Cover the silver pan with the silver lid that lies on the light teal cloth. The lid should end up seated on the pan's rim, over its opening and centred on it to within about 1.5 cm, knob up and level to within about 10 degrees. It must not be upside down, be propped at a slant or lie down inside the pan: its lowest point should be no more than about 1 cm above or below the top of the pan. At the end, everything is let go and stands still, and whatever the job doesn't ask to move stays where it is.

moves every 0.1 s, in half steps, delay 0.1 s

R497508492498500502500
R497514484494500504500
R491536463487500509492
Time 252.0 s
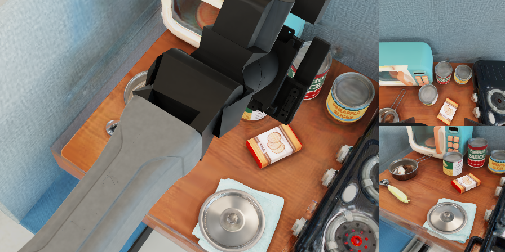C563 R523652344543564563583499444074

R485556443481500514492
R488556449483500511500
R483570445479498514494
R481580441475496518492
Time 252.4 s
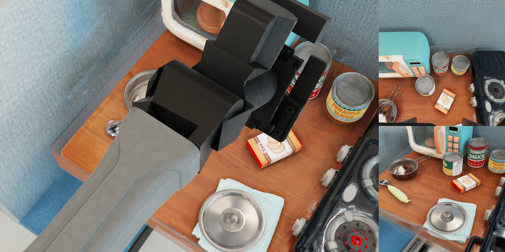C563 R522656337542570558582499443059

R480588431472496520500
R480590433474496520494
R478590436474496520492
R476590436474496520500
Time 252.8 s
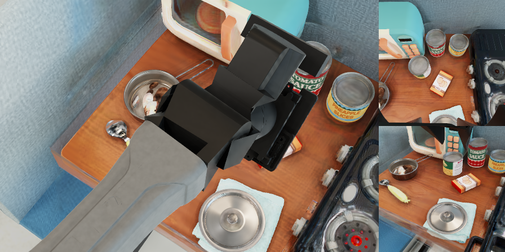C563 R520668328535580548582499442052

R477594440474494520494
R477592446476494520493
R480588452476496520500
R483574461479496518500
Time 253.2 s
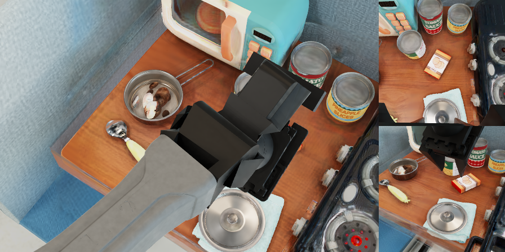C563 R518678320529587540582499443047

R485570467481496516495
R486566473483496515495
R486562477485498513500
R488556479485498513500
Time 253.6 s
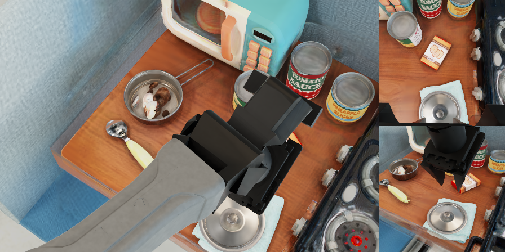C563 R517684318526590535582499443040

R488552479487498513500
R488548481487498511500
R488548481487498511500
R488546481487498511500
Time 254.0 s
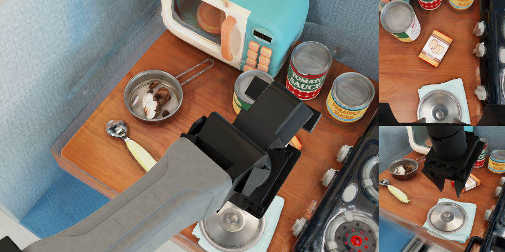C563 R517688317524592533582499443041

R488548481487498511500
R488542481489498511500
R488536481489498509500
R489530483491500509500
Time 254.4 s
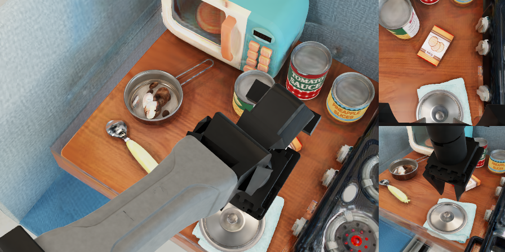C563 R517690317522593531583499444041

R489530483491500507500
R489530483491500507500
R489530483491500509500
R491524485493500507500
R495512490
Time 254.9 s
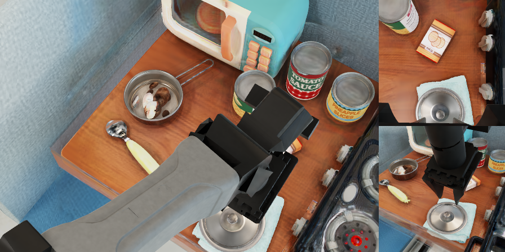C563 R516693316520594529583500444041

R499504494
hold
hold
hold
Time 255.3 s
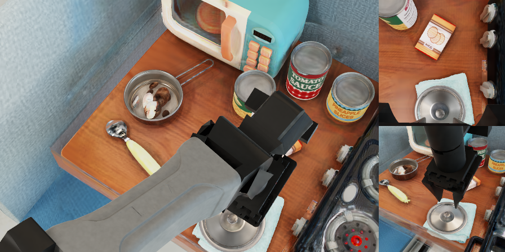C563 R516694315519594528583500444041

hold
R498510498
R498518496
R497526494
R500526496
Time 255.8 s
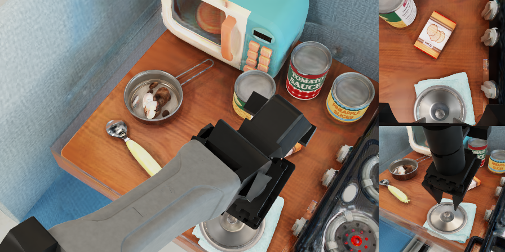C563 R515696314519594527583500444041

R500524498
R498520498
R498518500
R500516500
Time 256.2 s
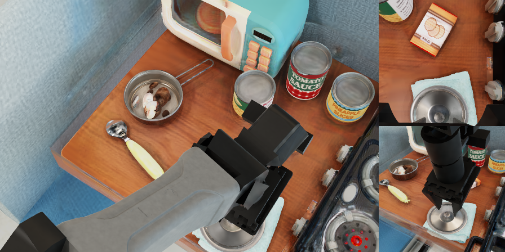C563 R515700314519594527583500444041

R500514500
R500514500
R500512502
R502508502
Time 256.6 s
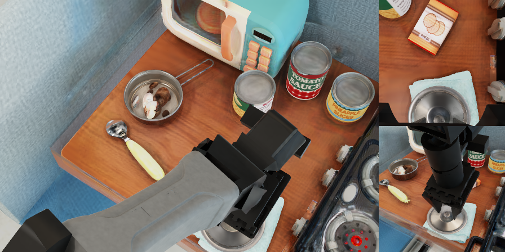C563 R515702313519594527583500444041

R502504502
hold
hold
hold
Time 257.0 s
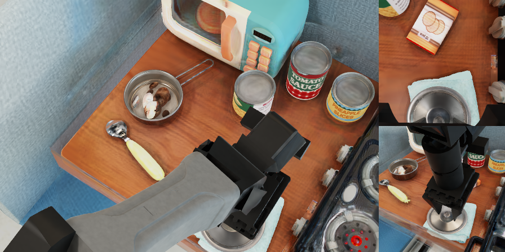C563 R515703313519594527583500444041

hold
hold
hold
R498500502500500500460
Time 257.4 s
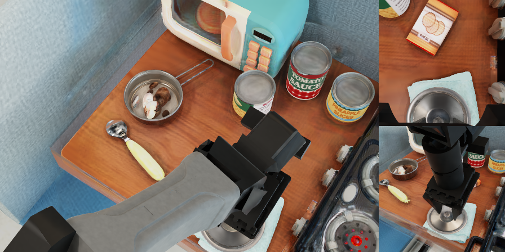C563 R515703313519594527583500444041

R498500500500500500460
R500500500500500500475
R500500500500500500487
R500500500500500500487
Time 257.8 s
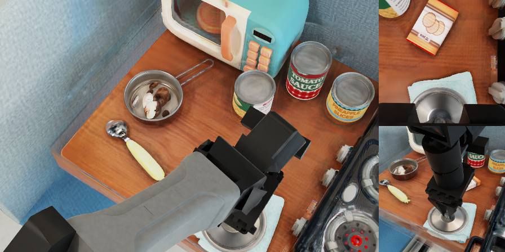C563 R515703313519594527583500444014

R500500500500500500487
R498488502
R498478502
R493446513
R488414525
R485392565509500491490
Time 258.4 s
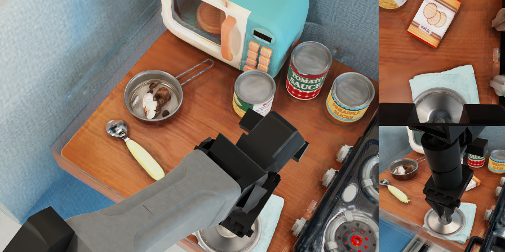C563 R513701312514596523583501444014

R476384594513502489490
R464406597511506491490
R461434590509510493490
R461458582504512496490
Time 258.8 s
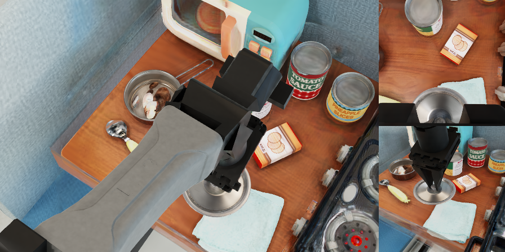C563 R507686326516595528586500448014

R474470552502512498490
R475474556504512498490
R469476565504510496490
R459476582504508496490
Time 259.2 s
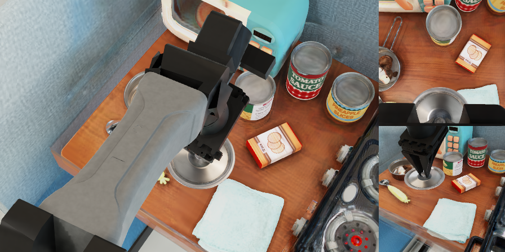C563 R501685335517595526585500447014

R471478561504508498490
R473484559506510497490
R469488563506510497490
R462492571506506497490
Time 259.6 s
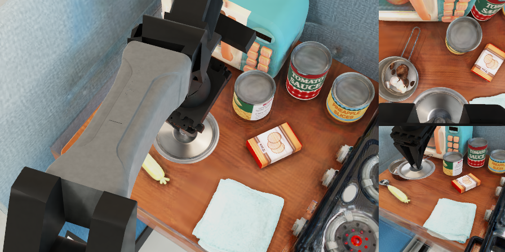C563 R496685342517595526584499446014

R467490565506506497490
R477490556508508497490
R482490552508508495490
R484490548508506495490
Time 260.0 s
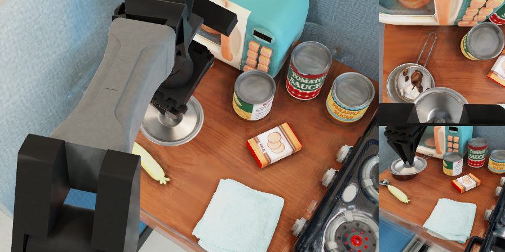C563 R491687350517596524584499446014

R486490545508504497490
R487488541508504497490
R489486537508504497490
R489486535508504497490
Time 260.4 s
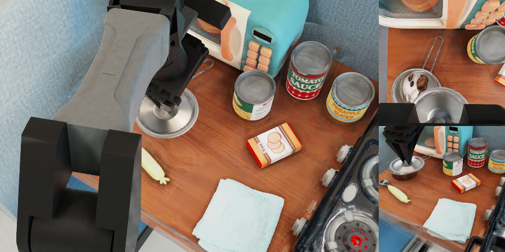C563 R489689354518596524583498445014

R489488537510502497490
R489490537510502497490
R489488531508502497490
R492484525506502497490
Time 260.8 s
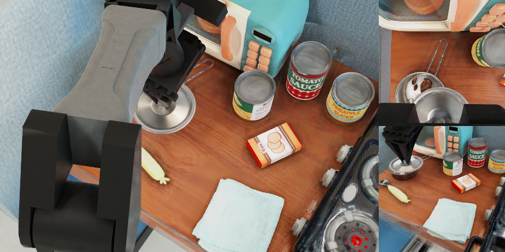C563 R489690356518595524583499445014

R494480525508502497490
R496480522508502497490
R494480521508502497490
R494480521508502497490
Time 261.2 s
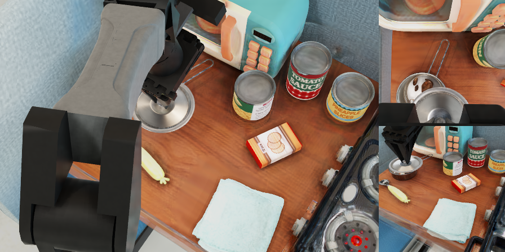C563 R488690357518595525583499445014

R495484516506502497490
R499492508
hold
hold
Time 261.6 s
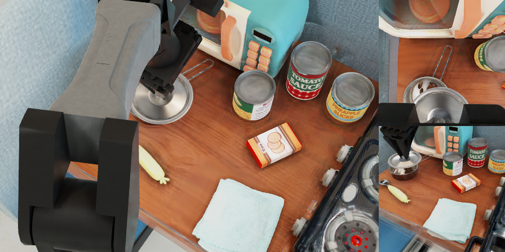C563 R488688359519594527583499444014

hold
R493508509
R487516517
R484526523
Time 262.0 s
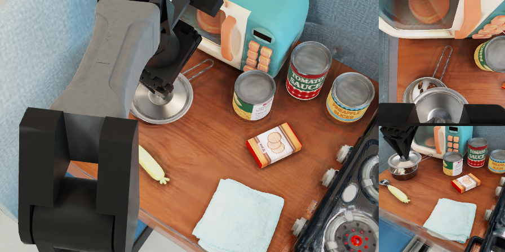C563 R487688359520594527583499444014

R486528525
R490524523
R493514517
R497512512
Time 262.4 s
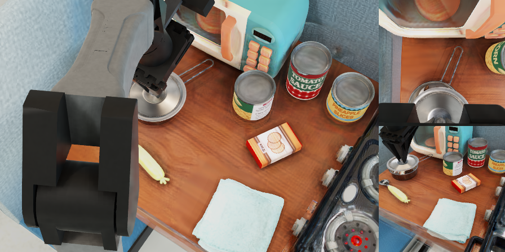C563 R485693363519595526583498444014

R497512512
R497516510
R495518508
R496516504
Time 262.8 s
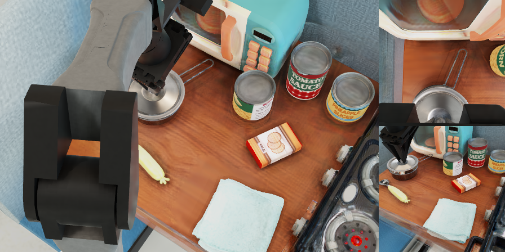C563 R484695365520594527583499444014

R498516502
R500516500
R500514498
R499514494
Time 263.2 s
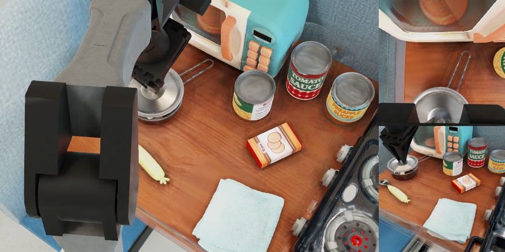C563 R484696366520594528583499444014

R499514492
R499512492
R499514492
R499512492
R499512490
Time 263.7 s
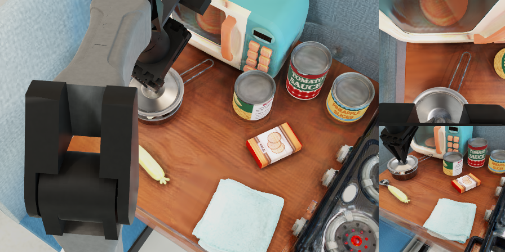C563 R484696366520594529583500444014

R499512490
R499510492
R500506496
hold
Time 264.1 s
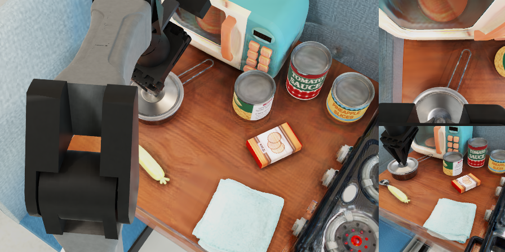C563 R484697365520594527583499444014

hold
hold
R500500500500500500515
R500500500500500500515
R500500500500500500514
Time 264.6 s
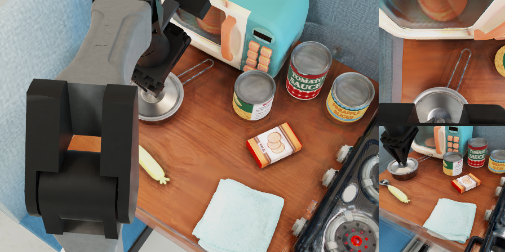C563 R484697365520594527583499444023

hold
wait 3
R500484502
R501468506
R500436504
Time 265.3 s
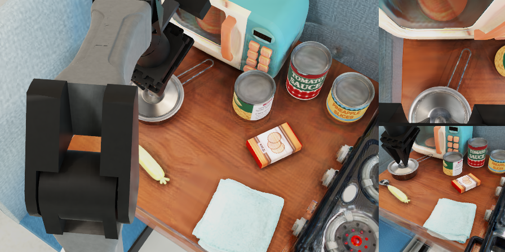C563 R484697364519595525583498444028

R501406512
R501402512510500499540
R501408506512500499540
R500430504512500499531
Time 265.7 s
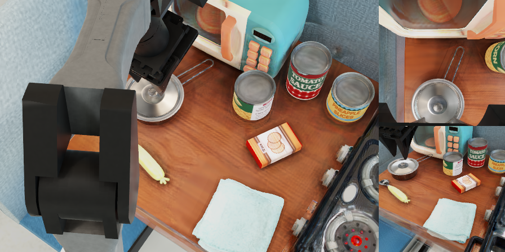C563 R484689363519596522583496444053

R501440508514500499510
R501448510514500499500
R501452508512500499500
R501454508512500499500
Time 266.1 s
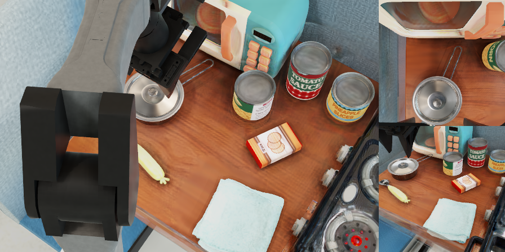C563 R484687362519596521583496444073

R501454510514500499500
R501460510512500499500
R501474506508500499500
R500492502
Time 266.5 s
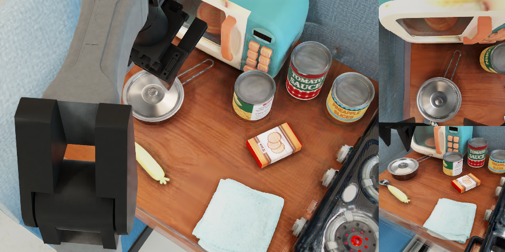C563 R484681364520594527583499444073

R500504498
R500506498
R500506498
R500506498
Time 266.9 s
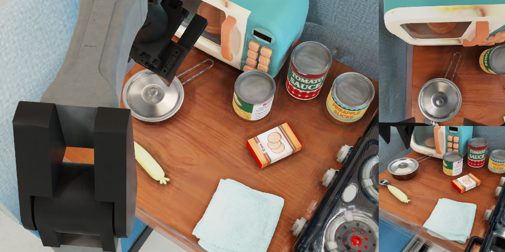C563 R484680364520594528583499444073

R500506498
R500506498
R500506498
R500506498
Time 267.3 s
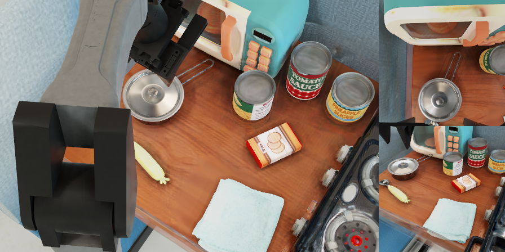C563 R484680364520594528583499444073

R500506498
R500506498
R500506498
R500504498
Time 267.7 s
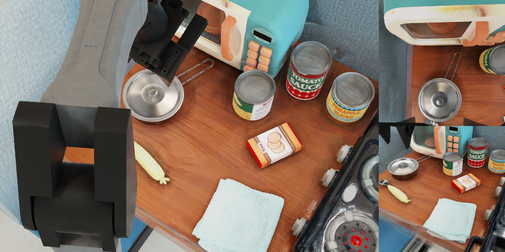C563 R484680364520594528583499444073

R500504498
R500504498
R500504498
R500504498
R500504498
R500504498
R500504498
R500504498
done
